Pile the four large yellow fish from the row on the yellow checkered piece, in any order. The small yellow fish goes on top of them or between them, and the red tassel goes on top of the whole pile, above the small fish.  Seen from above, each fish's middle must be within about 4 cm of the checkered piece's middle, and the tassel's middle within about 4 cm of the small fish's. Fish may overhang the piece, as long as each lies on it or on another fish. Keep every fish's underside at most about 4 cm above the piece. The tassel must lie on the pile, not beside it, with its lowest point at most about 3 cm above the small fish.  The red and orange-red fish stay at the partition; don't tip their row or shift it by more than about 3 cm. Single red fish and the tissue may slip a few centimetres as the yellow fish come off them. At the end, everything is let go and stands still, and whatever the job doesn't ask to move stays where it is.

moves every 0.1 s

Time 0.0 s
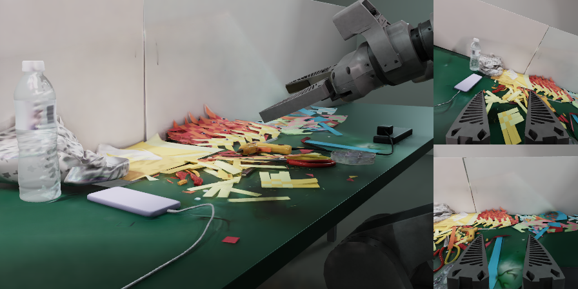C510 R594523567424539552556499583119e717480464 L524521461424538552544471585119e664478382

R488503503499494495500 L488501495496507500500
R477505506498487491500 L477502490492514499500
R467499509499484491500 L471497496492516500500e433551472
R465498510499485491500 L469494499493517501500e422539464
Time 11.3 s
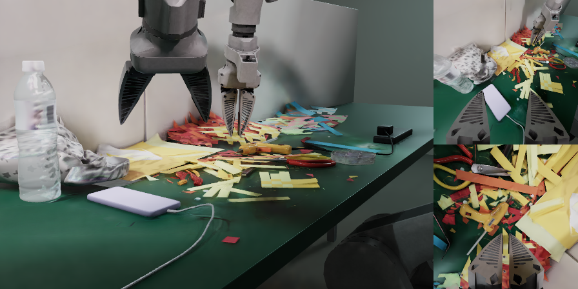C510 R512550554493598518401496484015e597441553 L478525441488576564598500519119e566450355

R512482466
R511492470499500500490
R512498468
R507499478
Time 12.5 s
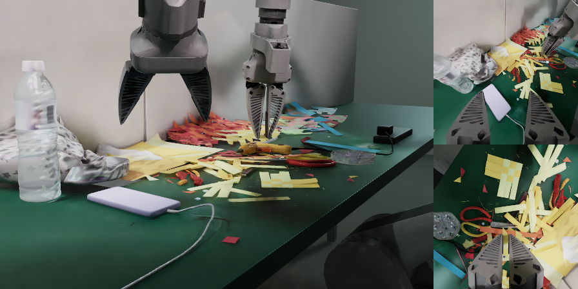C510 R526546519494599512401496484015e595431549 L478525441488576564598500519119e566450355

R508500478
R510500471499500500490
R512501466498499499490
R508501478
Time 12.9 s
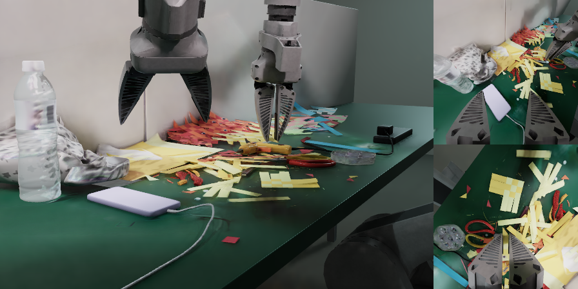C510 R529546508494599511401496484015e593430546 L478525441488576564598500519119e566450355

R509502477
R512502469499500500490
R514502464498500499490
R510503477
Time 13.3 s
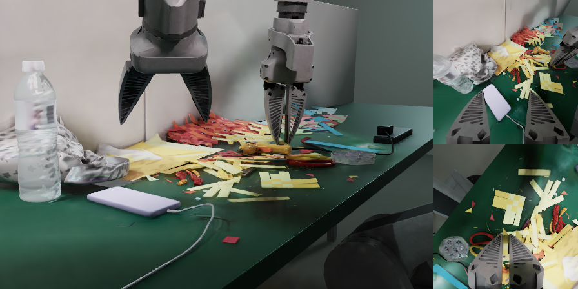C510 R533546497495599509401496485015e591431541 L478525441488576564598500519119e566450355

R510503477e497511494
R512503469498500500490e496514491
R516505466
R510504477
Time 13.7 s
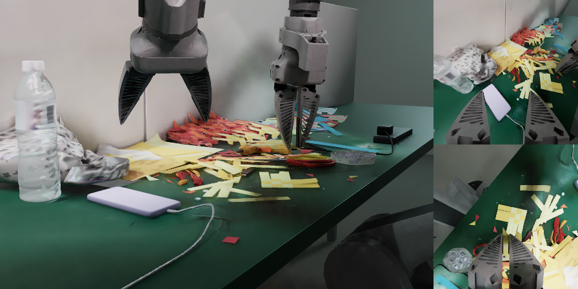C510 R538546486495600507401496485015e590435537 L478525441488576564598500519119e566450355

R510507476499499499490
R512510470498499499490
R512510470e497520487
R509520479e498528490
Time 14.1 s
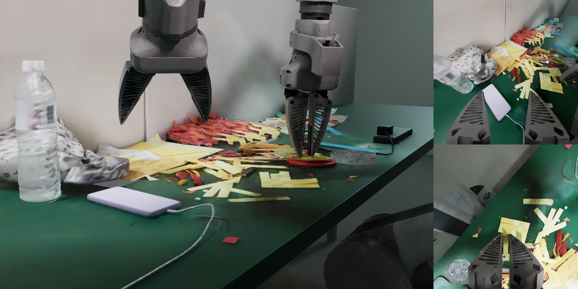C510 R541549475496600506401497485015e588439532 L478525441488576564598500519119e566450355

R507530487
R505523493
R501514497
R498511500
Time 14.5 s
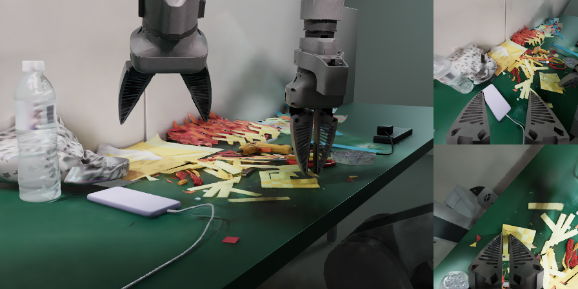C510 R543556472497600505401497485015e588446529 L478525441488576564598500519119e566450355

R498508501500500500520
R499505501500500500520e501508502
R499503500500499501517e501507503
R501502499
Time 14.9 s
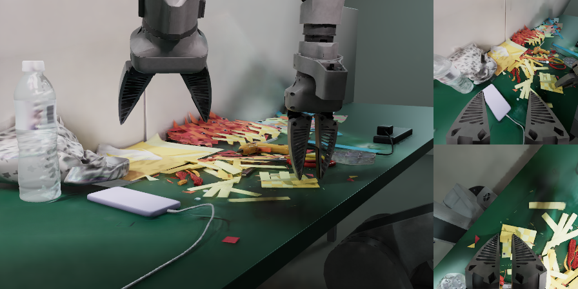C510 R543557473496600505401497485033e589448530 L478525441488576564598500519119e566450355

hold
R498501500
hold
R499493500
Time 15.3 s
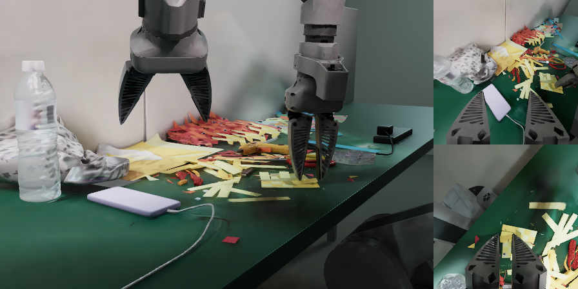C510 R543557472496600505401497484033e589448530 L478525441488576564598500519119e566450355

R499485500
R499476502
R500470502
R501481502
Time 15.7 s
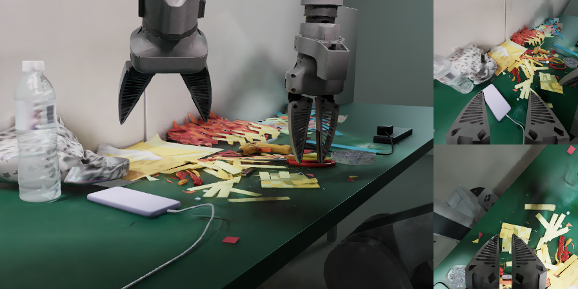C510 R543549472495600505401496484033e588443531 L478525441488576564598500519119e566450355

R500493503
R502499502
R502499501
R502499501
R502499501
hold
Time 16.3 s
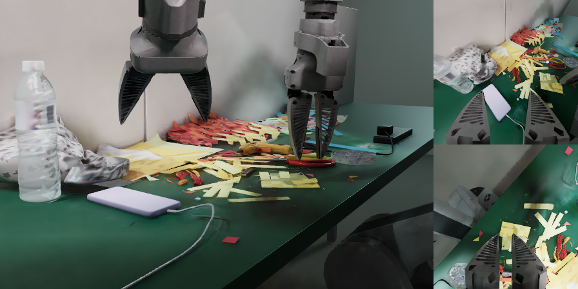C510 R543548472496600505401496484033e588442531 L478525441488576564598500519119e566450355

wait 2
R496500515500502500500
R490499529501503500500
R487499535502503501500
R490499522
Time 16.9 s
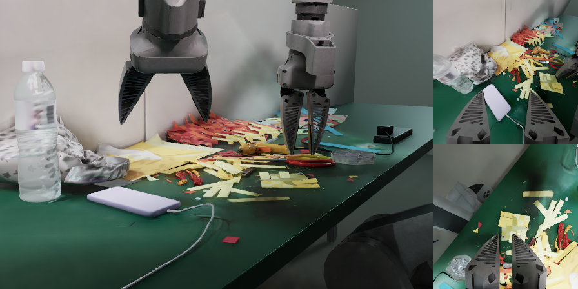C510 R540547482496600507401497488033e590440536 L478525441488576564598500519119e566450355

R489499523
R487499530501501502500
R485498536502503502500
R489499523
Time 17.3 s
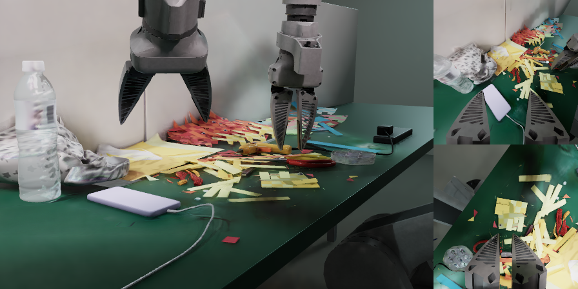C510 R536547493495600508401496491033e591439542 L478525441488576564598500519119e566450355

R488499523501501502500
R487499530502501502500
R485498536502502502500
R489498523
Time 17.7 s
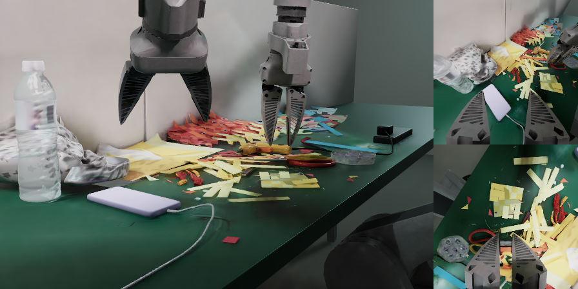C510 R532547504494599510400494493033e593438547 L478525441488576564598500519119e566450355

R489498524501501501500
R487499531502502501500
R485499537502503502500
R490499523
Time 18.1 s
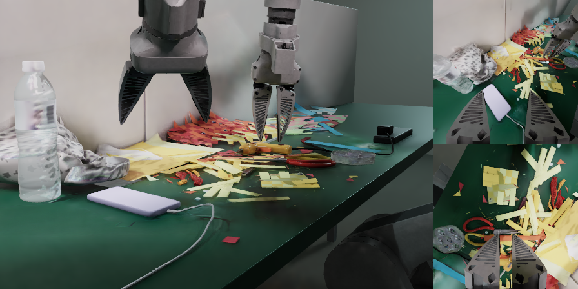C510 R528547515493599512400493496033e595437551 L478525441488576564598500519119e566450355

R490498523501501501500
R487498531502501501500
R485498537502502502500
R490499523
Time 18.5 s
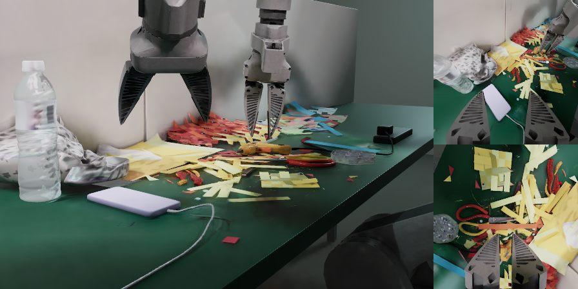C510 R525546526492599514400492499033e597437554 L478525441488576564598500519119e566450355

R490499524501501501500
R487499531502502501500
R486499537502503501500
R491500523
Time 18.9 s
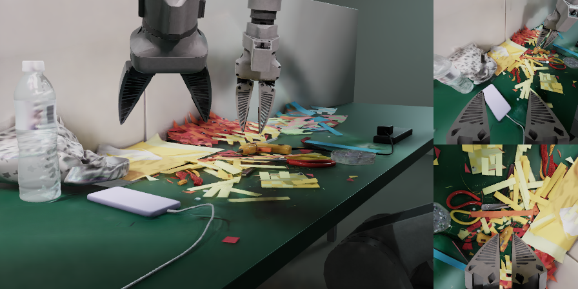C510 R520545537491598516400491502033e598437556 L478525441488576564598500519119e566450355

R492501523501501501500
R490502530502501501500e502498503
R488501536502502501500e502499503
R489498520
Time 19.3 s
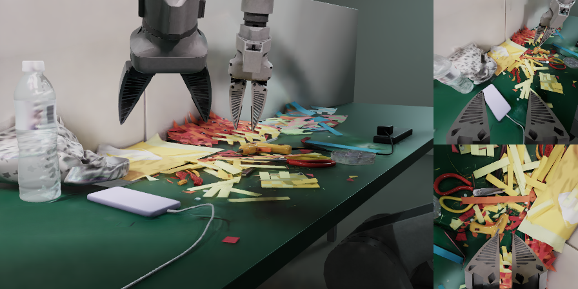C510 R516545548491598518401490504033e599437557 L478525441488576564598500519119e566450355

R491501521501501501500
R490505530
R490507533501501501500
R494507522
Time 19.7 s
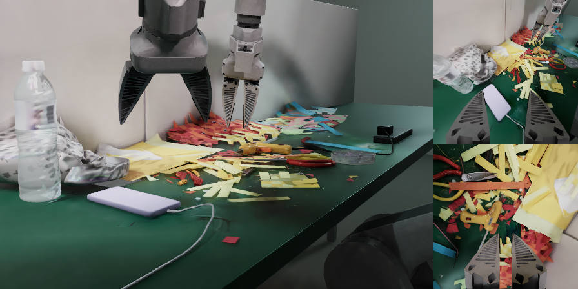C510 R512546559489598519401488506033e599440558 L478525441488576564598500519119e566450355

R496511516
R496514515501500500500
R497514513
R497512510
